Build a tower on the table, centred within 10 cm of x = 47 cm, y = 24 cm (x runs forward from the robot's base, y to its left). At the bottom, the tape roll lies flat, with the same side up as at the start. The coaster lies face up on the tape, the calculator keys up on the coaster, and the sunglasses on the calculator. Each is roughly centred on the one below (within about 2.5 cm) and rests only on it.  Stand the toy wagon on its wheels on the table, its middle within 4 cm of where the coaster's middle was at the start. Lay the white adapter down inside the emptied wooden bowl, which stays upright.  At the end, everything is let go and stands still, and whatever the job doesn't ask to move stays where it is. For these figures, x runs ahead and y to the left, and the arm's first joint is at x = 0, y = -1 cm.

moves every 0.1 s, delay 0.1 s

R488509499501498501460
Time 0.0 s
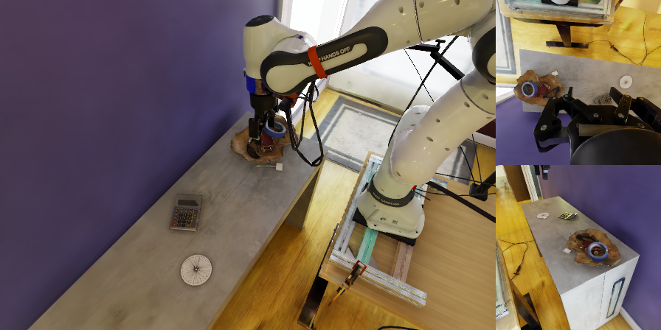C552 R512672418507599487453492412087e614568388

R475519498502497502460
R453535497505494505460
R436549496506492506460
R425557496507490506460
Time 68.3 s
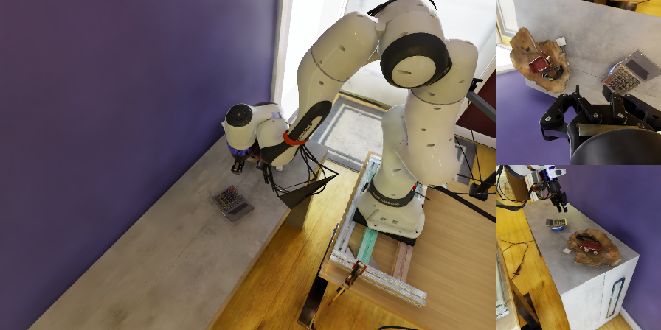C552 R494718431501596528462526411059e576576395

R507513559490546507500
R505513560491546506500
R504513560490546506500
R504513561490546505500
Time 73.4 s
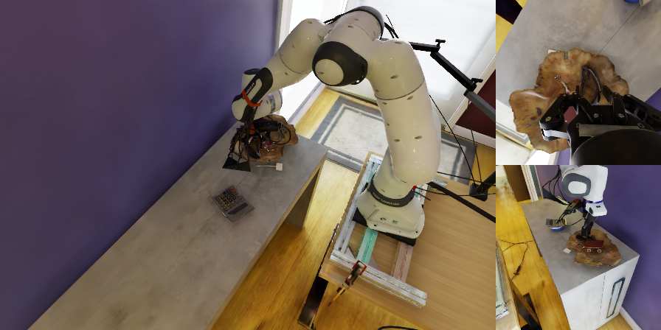C552 R504745471501599484400500490059e557595420

R493515510
R492512510
R492511510
R494511508
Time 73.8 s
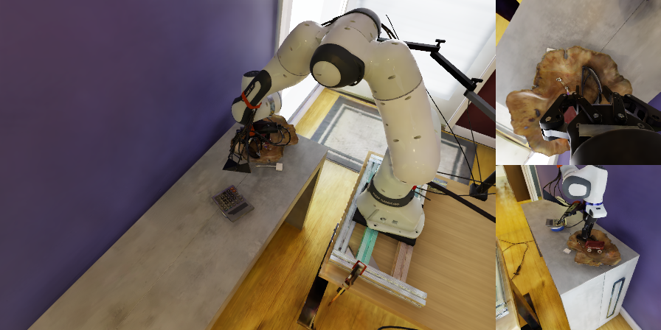C552 R504746471502599485400500490059e556596420

R496509506
R498505503
R499501502
hold
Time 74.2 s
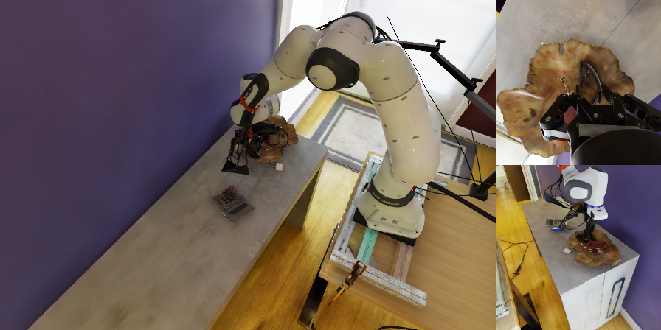C552 R503750473501599487400500490059e554599421

R500497499
R501497499
R501498498
R501498498
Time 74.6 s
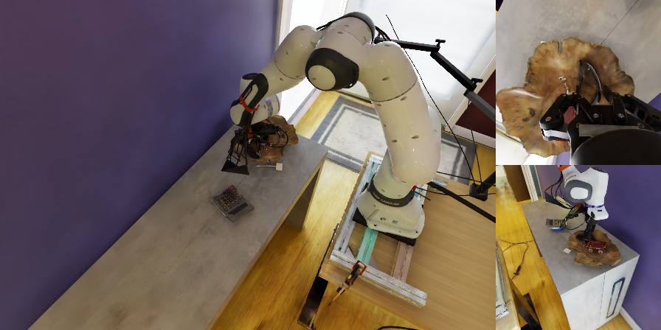C552 R502750474501599487400500490059e554599422

R501498498
R501498498
R501498498
R501498498
R501498498499500500460
R501498498499500500460
R501498498499500500460
R502498498499500500460
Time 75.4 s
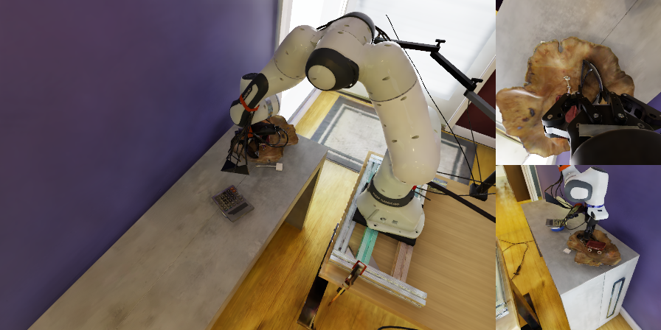C552 R502750474501599487400500490049e554599422

R502498498499500500460
R502499498499500499460
R502499498
R502499498
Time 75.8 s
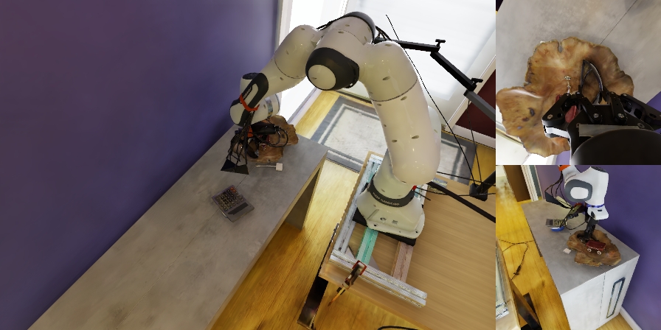C552 R502749474501599487400500491049e554599422

R502499498
R502499499
R501492500
R501485500
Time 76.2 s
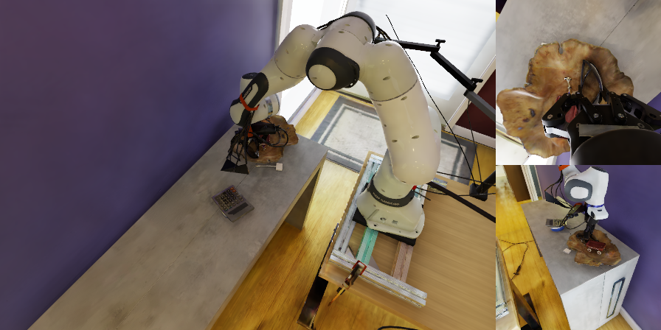C552 R502749473501599486400500491049e554598421

R502464501
R503445502
R502435493502498500490
R500433482502497500490
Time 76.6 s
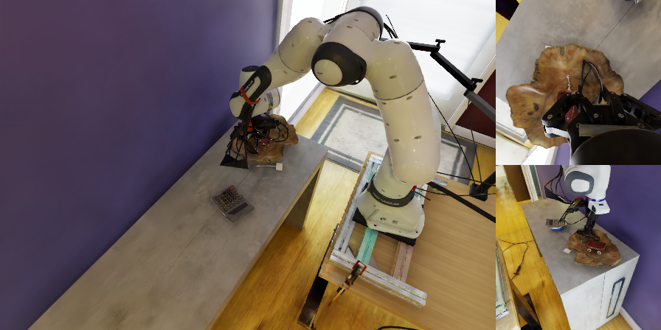C552 R501740474500599485401499489049e558594420

R494453455502492501490
R490474435502487502490
R487493421503484503490
R484503416504482504490
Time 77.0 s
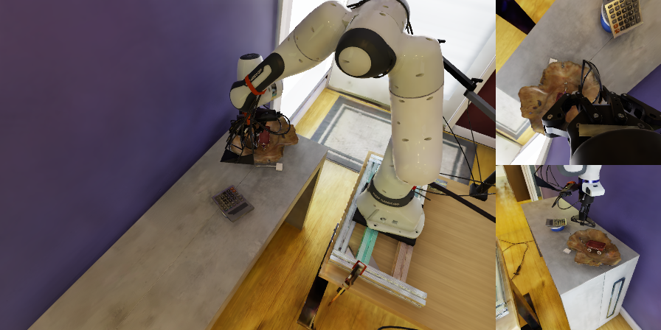C552 R498725461498599484402495480049e567584412

R482506418505480505490
R480506421505480506490
R479504424505480507490
R478503425505480508490
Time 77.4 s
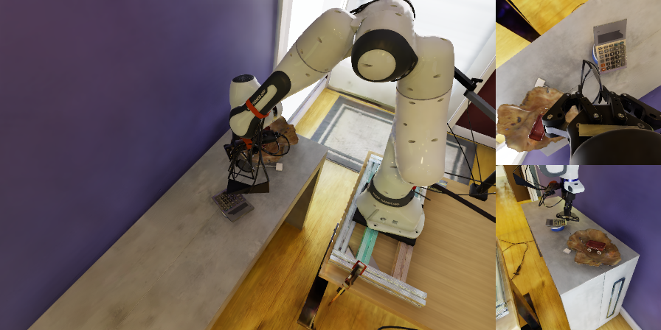C552 R492727433498599483408492461049e569581404

R479509430504482508490
R479515434504485507490
R483523451503491505490
R484529465502495504490
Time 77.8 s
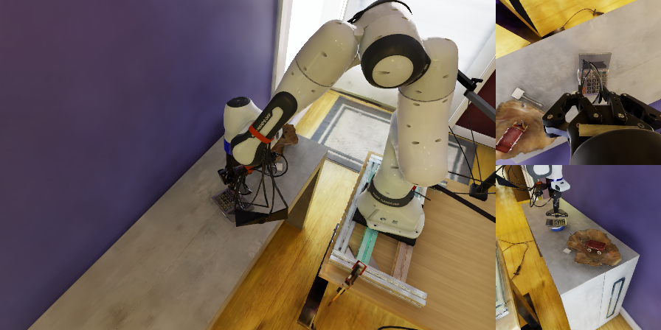C552 R487728409495599484418487445049e568580399

R487526484502499503490
R489521496502501502490
R489514502502501502490
R488509503502501502490
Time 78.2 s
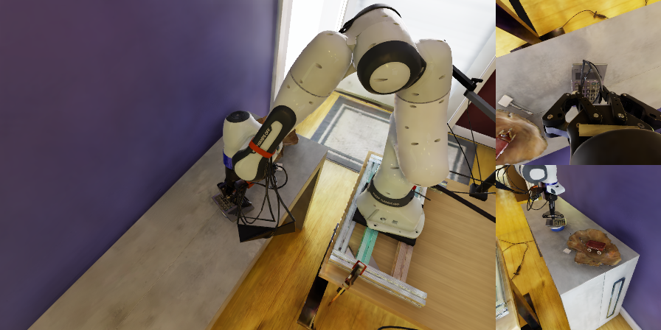C552 R487733402495599485420487442049e565582397

R487507503502501503490
R487506503502501503490
R488507502
R491506501
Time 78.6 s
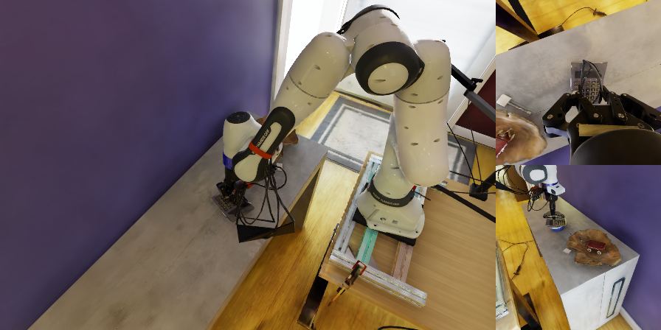C552 R485734403493599486420486442049e564583397

R494505501
R497502501
hold
R501498501
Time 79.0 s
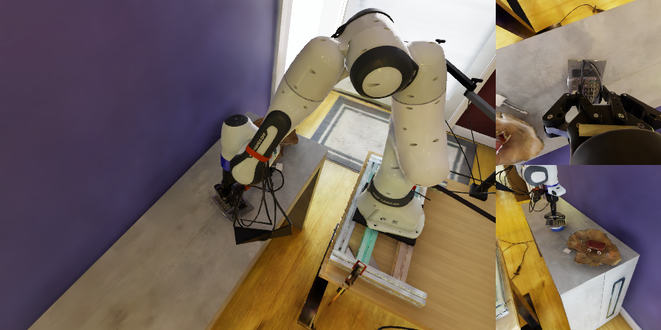C552 R483736402493599486420486442049e562584396

R502498501
R502498500
R502498500
R502498499
R502498499
R502498499
R502498499
R502504499
R502508499
R501512498
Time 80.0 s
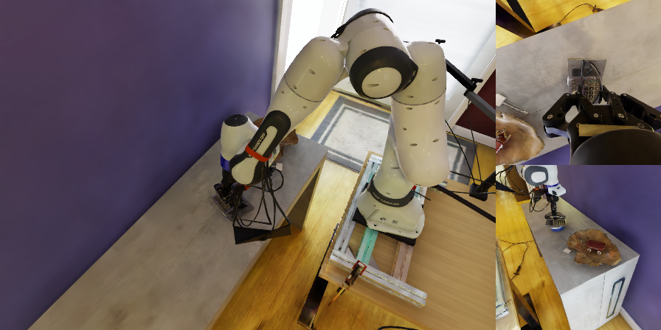C552 R483736403493599487419486443049e562585396

R501515498
R500517498
R499517497
R498517497
